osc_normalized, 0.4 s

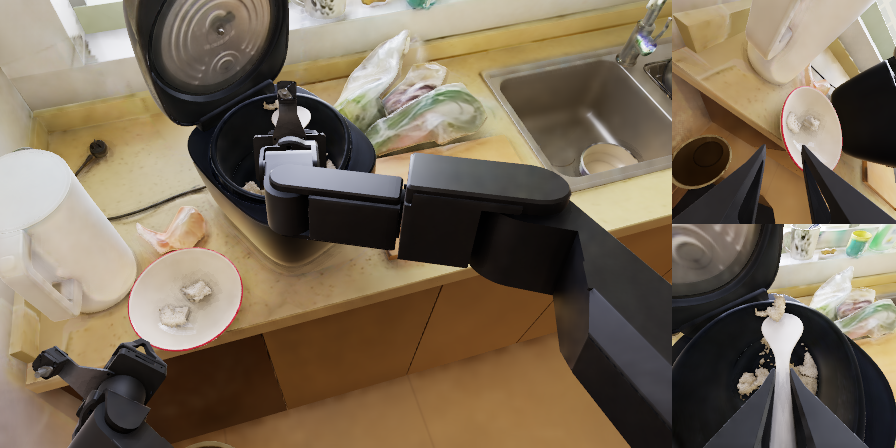R 648 -5 205, 81 -15 -56, -20 -98 -3, 16. L 408 284 102, 78 0 -62, 42 -74 53, 40. Camera 113 71 773, 54 -15 -83, -27 -96 0

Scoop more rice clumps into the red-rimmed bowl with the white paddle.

[0.000, 0.001, -0.003, 0.004, -0.004, -0.009, 1.00, 0.000, 0.000, 0.000, 0.000, 0.000, 0.000, 0.20]
